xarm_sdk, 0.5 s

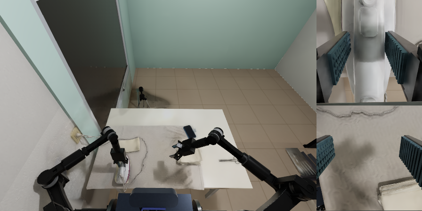R 412 -114 270, 18 55 -81, 95 -30 1, 67. L 377 269 99, -11 0 -99, 2 -100 0, 38. Camera -60 -15 1257, 68 1 -73, 1 -100 0
right.set_servo_cartesian([412.1, -114.4, 270.0, 179.5, -35.6, 73.0])
right.set_gripper_position(680)
left.set_servo_cartesian([376.7, 269.2, 99.3, 179.9, 6.4, 1.4])
left.set_gripper_position(383)

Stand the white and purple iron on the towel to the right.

right.set_servo_cartesian([413.9, -115.7, 270.3, 179.5, -35.8, 72.7])
right.set_gripper_position(697)
left.set_servo_cartesian([376.6, 269.6, 99.3, 179.9, 6.4, 1.4])
left.set_gripper_position(0)
